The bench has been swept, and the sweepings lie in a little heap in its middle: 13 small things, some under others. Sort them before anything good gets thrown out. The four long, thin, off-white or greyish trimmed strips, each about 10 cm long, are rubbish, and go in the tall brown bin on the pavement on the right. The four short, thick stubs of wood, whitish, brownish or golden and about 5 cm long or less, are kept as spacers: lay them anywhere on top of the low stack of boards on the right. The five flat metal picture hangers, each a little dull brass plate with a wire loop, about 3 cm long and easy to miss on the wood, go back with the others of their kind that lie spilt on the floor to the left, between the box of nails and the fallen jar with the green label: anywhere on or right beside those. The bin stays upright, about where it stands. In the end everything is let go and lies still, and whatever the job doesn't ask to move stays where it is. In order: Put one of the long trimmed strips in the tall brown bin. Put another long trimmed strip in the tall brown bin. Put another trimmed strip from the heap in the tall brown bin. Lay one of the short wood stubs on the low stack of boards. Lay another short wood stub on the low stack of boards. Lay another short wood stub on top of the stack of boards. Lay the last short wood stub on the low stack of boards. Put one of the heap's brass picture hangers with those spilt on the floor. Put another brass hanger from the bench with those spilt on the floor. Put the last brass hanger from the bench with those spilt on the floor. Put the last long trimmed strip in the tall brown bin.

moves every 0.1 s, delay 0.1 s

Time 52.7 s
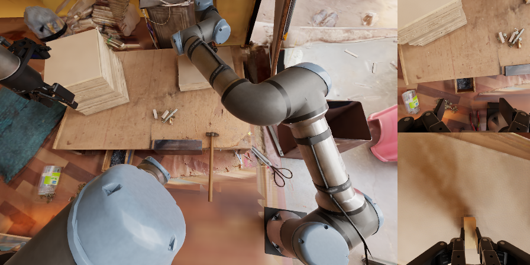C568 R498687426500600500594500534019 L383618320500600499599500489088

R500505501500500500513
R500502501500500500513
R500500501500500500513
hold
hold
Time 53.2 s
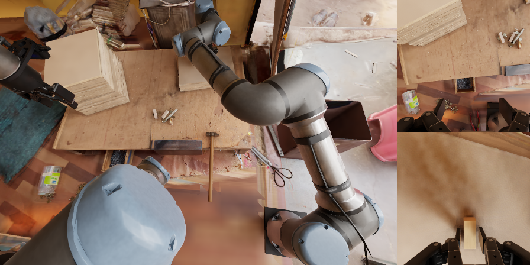C568 R498688426500600500594500534033 L383618320500600499599500489088

hold
hold
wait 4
R500489499
R500477499
R490462489
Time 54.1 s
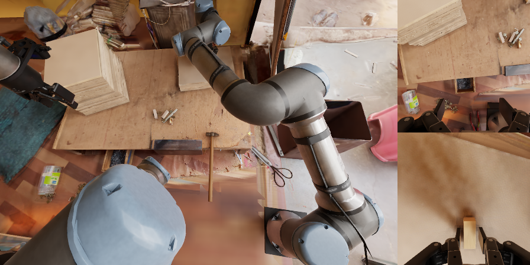C568 R499688426501600500594500534033 L383618320500600499599500489088

R479448479
R459459458501501501500
R443475440
R431492426
R424503418500502500500
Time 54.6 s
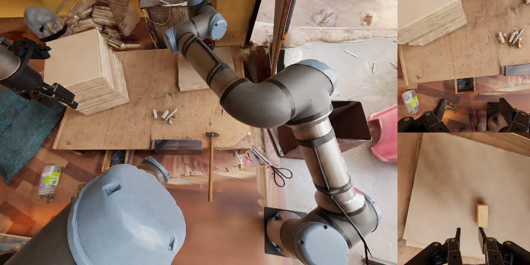C568 R491677418500600500594500533033 L383618320500600499599500489088

R420509414
R419512412
R418513411
R418514411500501500500
R418514411
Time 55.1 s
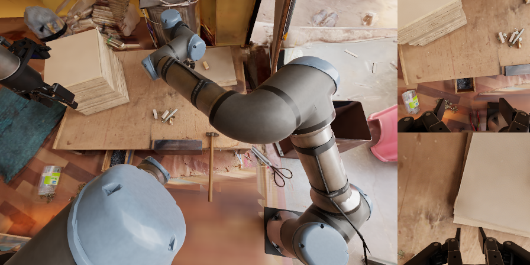C568 R465681390501600500595500532033 L383618320500600499599500489088

R418514411501502501500
R421513414
R424513417
R435511429
R445509440
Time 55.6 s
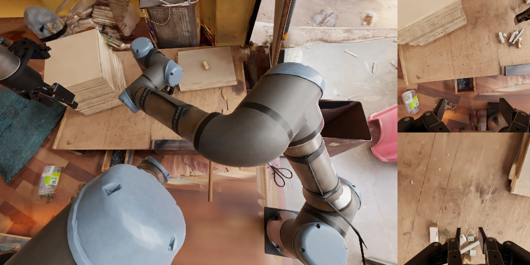C568 R444685367500600500595500530033 L383618320500600499599500489088

R459506455
R470503467
R481501479
R489500487
R494499493
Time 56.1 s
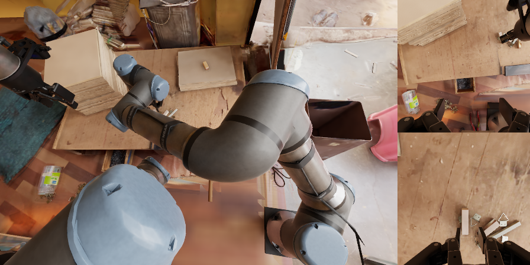C568 R431687353500600500595500530033 L383618320500600499599500489088

R497499496
R498498498
R498498499
R499498499
hold
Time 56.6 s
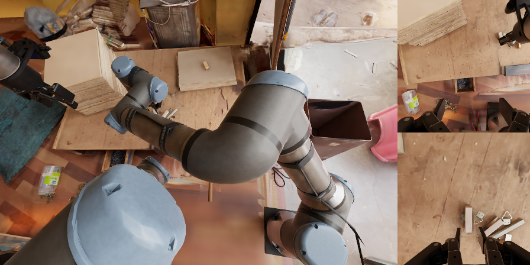C568 R431687352500600500595500530033 L383618320500600499599500489088

hold
hold
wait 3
R499508506500501500495
R498515511500501500495
R498522511500500500495
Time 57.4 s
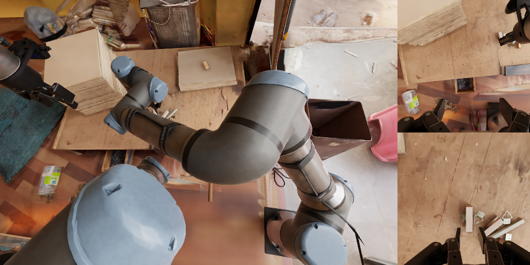C568 R431687352500600501595500530033 L383618320500600499599500489088

R498528509
R499527506
R500524504
R500518502
R501513501
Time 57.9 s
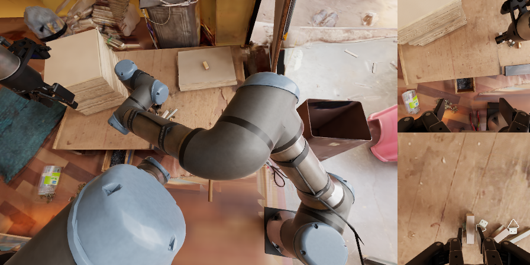C568 R430693354499600501595500530027 L383618320500600499599500489088

R501509501499501499473
R501506501499501499473
R501505502499501499473
R501503502
R500496502500500500481
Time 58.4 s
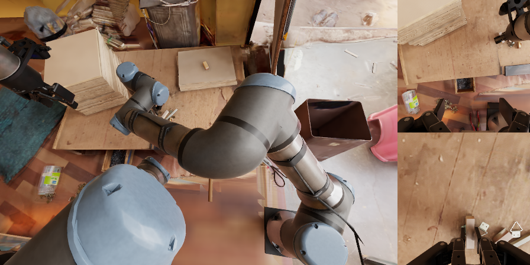C568 R430696355500600500595500530016 L383618320500600499599500489088

R500490501500500500487
R500477500500500500487
R500465500500500500487
R500457500
R500454500
